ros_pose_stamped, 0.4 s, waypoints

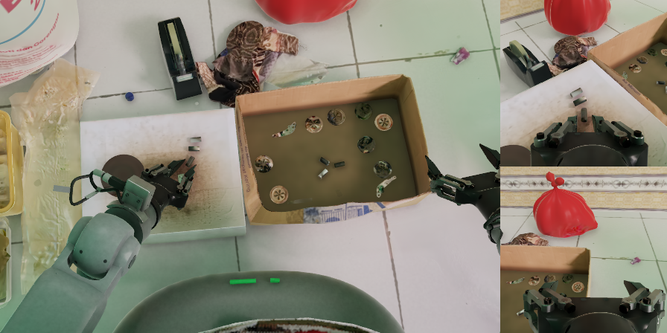R 419 -329 225, 78 22 -59, 24 -97 -4, 97. L 413 138 124, 62 -32 -72, -46 -89 0, 22. Camera 114 15 1253, 26 1 -97, 2 -100 0
right_pose: {position: {x: 0.4190, y: -0.3289, z: 0.2254}, orientation: {x: -0.886, y: -0.102, z: -0.447, w: 0.071}}
right_gripper: {position: 0.0966}
left_pose: {position: {x: 0.4131, y: 0.1378, z: 0.1243}, orientation: {x: 0.900, y: -0.217, z: 0.366, w: 0.091}}
left_gripper: {position: 0.0217}

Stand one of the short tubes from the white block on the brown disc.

left_pose: {position: {x: 0.4178, y: 0.1368, z: 0.1229}, orientation: {x: 0.901, y: -0.216, z: 0.366, w: 0.090}}
left_gripper: {position: 0.0211}
